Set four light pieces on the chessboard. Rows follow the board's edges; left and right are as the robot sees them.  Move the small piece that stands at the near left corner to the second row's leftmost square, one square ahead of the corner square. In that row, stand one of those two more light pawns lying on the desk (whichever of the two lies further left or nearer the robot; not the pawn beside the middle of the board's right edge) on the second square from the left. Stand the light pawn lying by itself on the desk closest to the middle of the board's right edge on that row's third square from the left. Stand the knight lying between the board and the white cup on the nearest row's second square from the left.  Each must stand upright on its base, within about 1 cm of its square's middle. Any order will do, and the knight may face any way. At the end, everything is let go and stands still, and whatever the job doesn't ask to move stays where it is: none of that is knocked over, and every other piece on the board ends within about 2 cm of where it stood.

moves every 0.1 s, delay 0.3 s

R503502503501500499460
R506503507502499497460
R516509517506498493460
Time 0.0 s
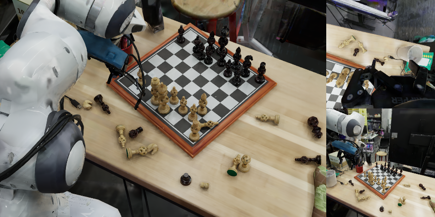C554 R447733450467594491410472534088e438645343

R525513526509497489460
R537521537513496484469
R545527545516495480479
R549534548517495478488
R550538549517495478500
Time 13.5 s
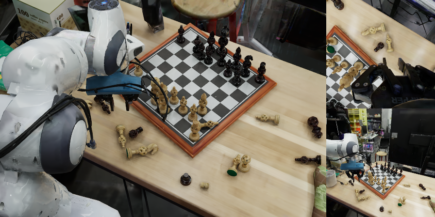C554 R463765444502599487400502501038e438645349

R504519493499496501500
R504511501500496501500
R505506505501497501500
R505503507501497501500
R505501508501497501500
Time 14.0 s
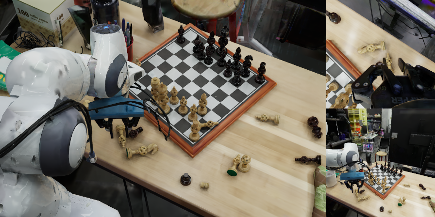C554 R462776431502598478400501496038e439645348

R505501507501497501500
R505501507501497501500
R504501506
R503500505
R502500504
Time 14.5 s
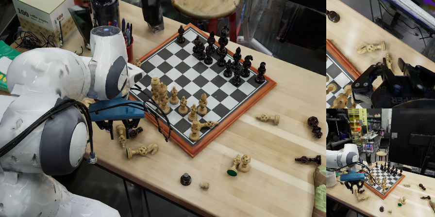C554 R463776431502598479400501495038e439645349

R501499504
R500498503
R499499502
hold
hold
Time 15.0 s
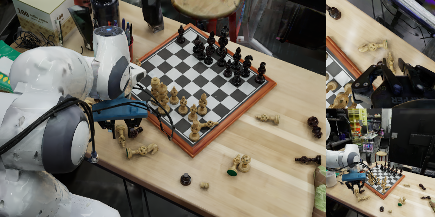C554 R464777432502598480400500494038e439645350

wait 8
R499502498499500500491
R498505497499499500490
R499507496499499500493
R499509496
R500510496
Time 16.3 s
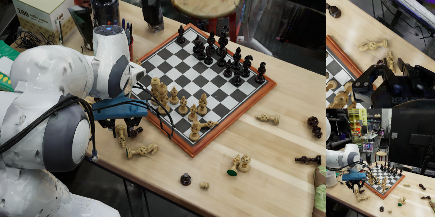C554 R464777433502598480400500493032e440645351

R500510496
R500509497
R500507498
R499510498
R498512499
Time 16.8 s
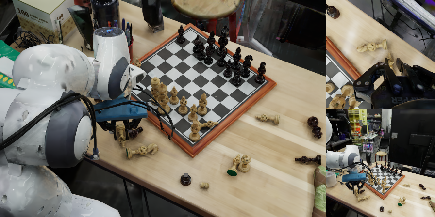C554 R463779432501597477400500493029e440645352

R496516499
R495518499
R496515499
R497511499
R499507500
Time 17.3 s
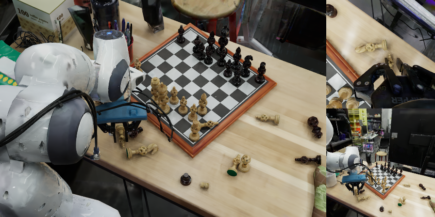C554 R463781431501597477400499492029e441645354

R499505500
R499503499
R500502499
hold
hold
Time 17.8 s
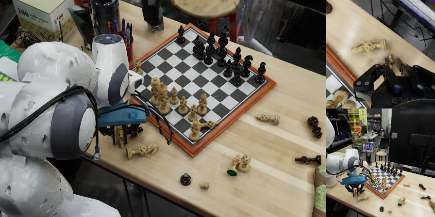C554 R462784431501598478400499492029e441645356

hold
R501498499
R501498499
R501498499
R501498499
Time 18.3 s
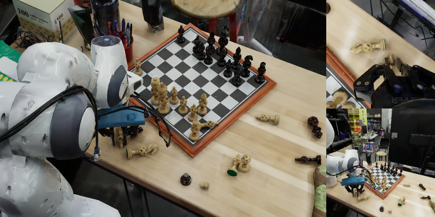C554 R462785431502598479400500492029e441645355

R501498499
hold
hold
hold
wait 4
R500500500500499501471
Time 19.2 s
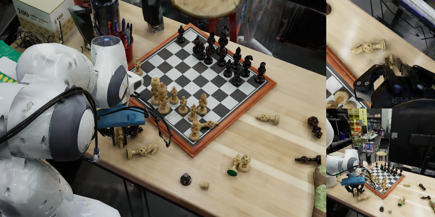C554 R462784431502598479400500493029e441645355

R500500500500499501471
R500500500500499501475
R500500500500499501480
R500500500500499501480
R500500500500499501480
R500494500
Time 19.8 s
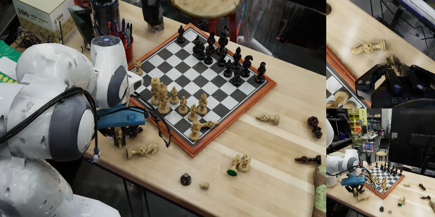C554 R462784431502598479400500493021e441645355

R500489500
R499477501500502500490
R499467501500504500490
R498462506500513501490
R496460511500522501490
R493467516500532501490
